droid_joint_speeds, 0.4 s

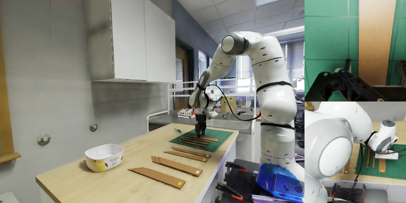R joints -2 10 -31 -139 10 148 -37, 411 -269 18, 0 0 -100, 6 100 0, 75. Camera 49 797 362, 60 -80 -7, -80 -60 -4

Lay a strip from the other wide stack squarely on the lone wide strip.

[0.09, -0.45, -0.01, -0.10, -0.44, -0.27, 0.43, 0.11]
